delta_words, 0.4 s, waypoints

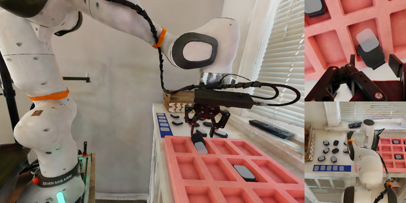R 193 210 393, 3 100 9, -97 1 24, 62. Camera 286, 2 26 97, 100 -7 0

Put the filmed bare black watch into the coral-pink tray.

R left 4 up 5 away 9 tipaway 3 ccw 32 close 1
